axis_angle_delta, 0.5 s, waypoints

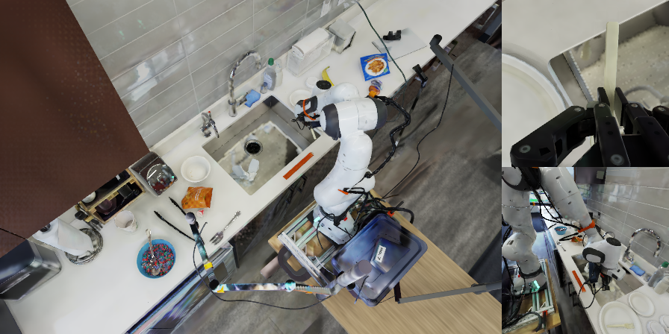R 393 -273 258, 1 -1 -100, 41 91 -1, 12. Camera -145 622 1713, 34 -30 -89, -65 -76 0

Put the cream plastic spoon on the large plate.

position: 1.6 -14.4 -2.9; rotation: 0.29 0.33 0.90 2.6; gripper: 0.0
